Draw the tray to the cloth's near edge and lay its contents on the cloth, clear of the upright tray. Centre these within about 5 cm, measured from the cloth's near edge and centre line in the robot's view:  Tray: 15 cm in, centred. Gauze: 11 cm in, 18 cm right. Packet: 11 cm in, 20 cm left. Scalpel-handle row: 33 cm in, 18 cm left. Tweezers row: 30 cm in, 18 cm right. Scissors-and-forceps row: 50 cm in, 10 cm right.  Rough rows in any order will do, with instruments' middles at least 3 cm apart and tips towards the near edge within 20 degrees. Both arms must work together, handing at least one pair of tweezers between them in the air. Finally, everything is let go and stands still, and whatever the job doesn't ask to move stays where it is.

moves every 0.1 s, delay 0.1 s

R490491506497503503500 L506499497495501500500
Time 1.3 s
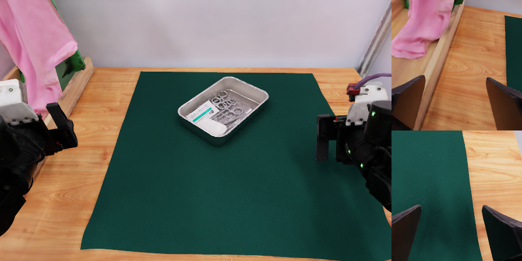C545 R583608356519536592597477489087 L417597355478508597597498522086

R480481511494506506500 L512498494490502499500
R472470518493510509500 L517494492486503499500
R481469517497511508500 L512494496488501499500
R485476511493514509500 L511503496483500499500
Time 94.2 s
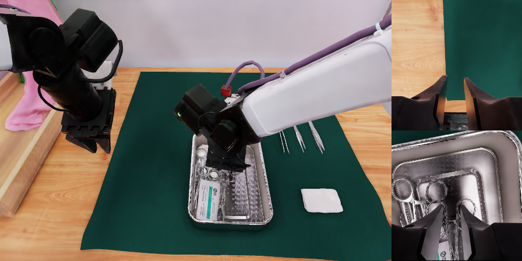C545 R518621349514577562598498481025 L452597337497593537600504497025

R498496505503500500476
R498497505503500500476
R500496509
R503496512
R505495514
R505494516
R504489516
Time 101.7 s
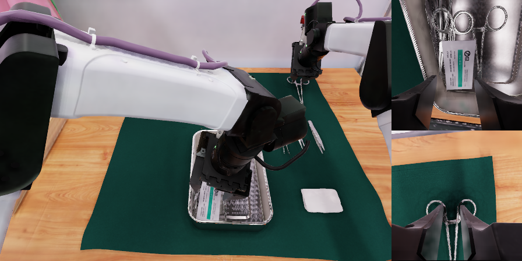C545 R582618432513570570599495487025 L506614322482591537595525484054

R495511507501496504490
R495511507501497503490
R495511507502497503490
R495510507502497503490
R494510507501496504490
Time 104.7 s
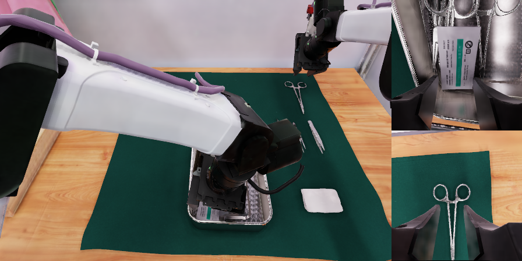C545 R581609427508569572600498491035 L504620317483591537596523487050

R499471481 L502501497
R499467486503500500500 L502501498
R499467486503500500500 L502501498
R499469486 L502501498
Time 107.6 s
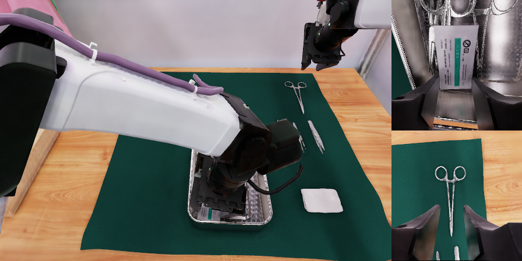C545 R580598417508569572600498491035 L505621316485592536597520488044

R500504500 L496500500500500502495
R500504500 L496500500500500502495
R500504501 L496500500500500502495
R500503501 L496498500500501502505
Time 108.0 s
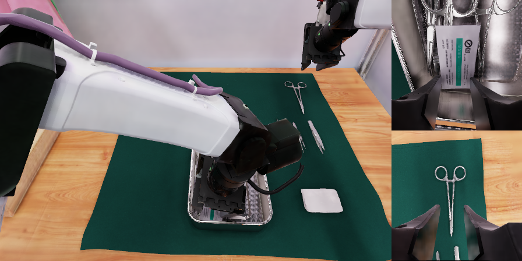C545 R580598417508569572600498491035 L506621316486592536597520488042

L496495500
L497489500
R500496501 L497484500
R500496501 L497471500
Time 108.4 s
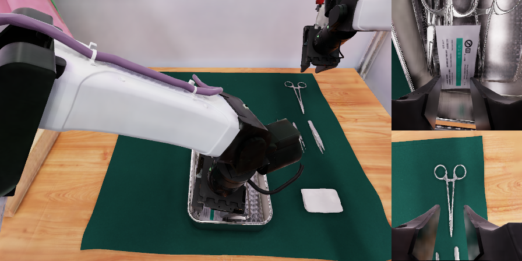C545 R580599417508570571600498491035 L506621316486592536597520488042

R500497501 L498459500
R500497501 L500444502
R500497501 L502432505503500499500
R500497501 L501440505504500499514
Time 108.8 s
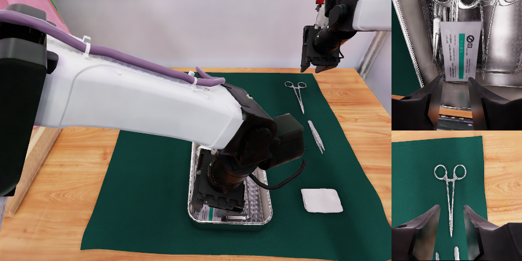C545 R580599417508570571600498491035 L505616315483593533597522487037

R500497501 L498453504504500499500
R500497501 L495469503504500500496
R500497501 L495477503504500500487
R500497501 L499478505504500499489
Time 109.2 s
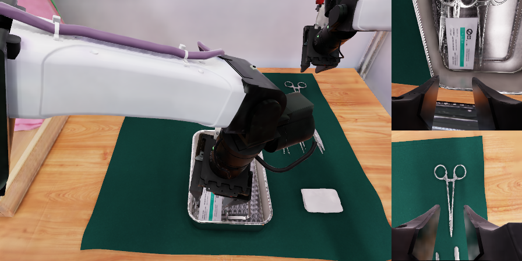C545 R580599417508570571600498491035 L505609315483593533597522487042

R500497501 L500478505504500498500
R500497501 L501479506505500498500
R500497501 L502482506505500497500
R500497501 L501489506504500499500
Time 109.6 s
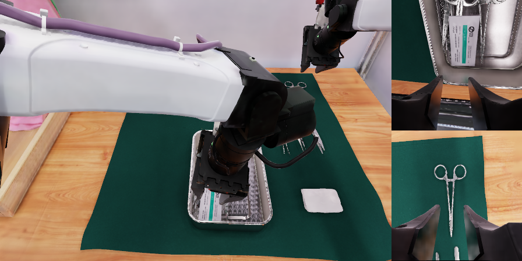C545 R580599417508570571600498491035 L505605315484593534597521487037

R500497501 L500497504
R500497501 L500503503
R500497501 L499505501
R500497500 L500506501
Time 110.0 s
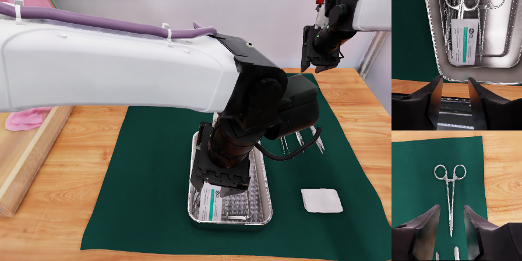C545 R580599417508570571600498491035 L505602316485592537597521487037

R500497501 L500506500
R500497501 L500505500
R500497500 L500505500
R500498500 L500505500
L500505500
L501504500
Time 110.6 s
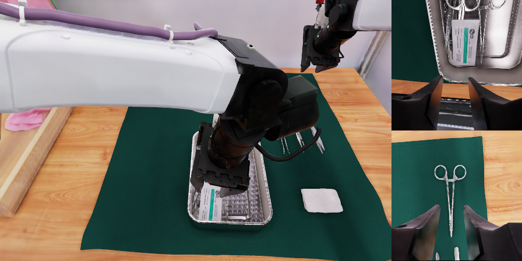C545 R580599417508570571600498491035 L505602316484592536597522487037

hold
hold
hold
hold
L501508500495499498514
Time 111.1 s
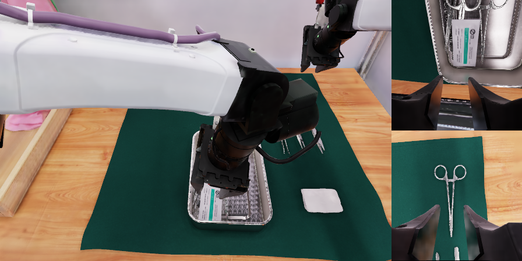C545 R580599417508570571600498491035 L505603316484592536597522487037

L502517499491498498514
L502524498487498497511
L501527498485498498500
L500524497486498497500
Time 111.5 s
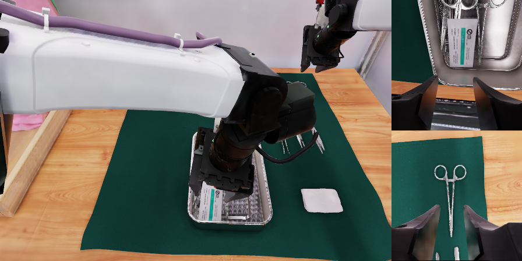C545 R580599417508570571600498491035 L506607316484594531597520488050

L499517496489500498500
L500514494490501498500
L498514494490501499500
L497516494490501500500
